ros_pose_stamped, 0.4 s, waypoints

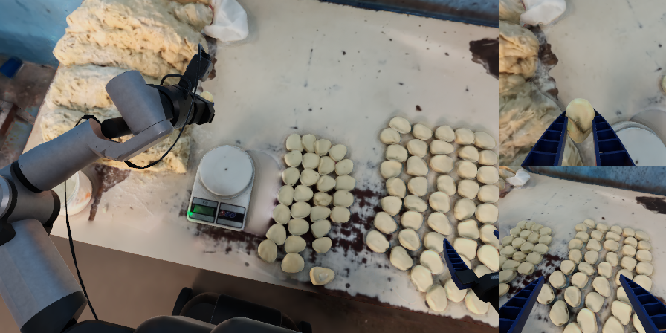R 341 -408 212, 76 32 -57, 39 -92 0, 102. L 543 222 150, 55 -14 -82, -25 -97 0, 28. Camera 191 19 892, 28 7 -96, 24 -97 0
right_pose: {position: {x: 0.3412, y: -0.4083, z: 0.2122}, orientation: {x: -0.868, y: -0.175, z: -0.455, w: 0.090}}
right_gripper: {position: 0.1022}
left_pose: {position: {x: 0.5431, y: 0.2217, z: 0.1498}, orientation: {x: 0.946, y: -0.121, z: 0.297, w: 0.038}}
left_gripper: {position: 0.0281}

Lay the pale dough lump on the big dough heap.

left_pose: {position: {x: 0.4759, y: 0.3622, z: 0.1635}, orientation: {x: 0.942, y: -0.148, z: 0.297, w: 0.045}}
left_gripper: {position: 0.0262}
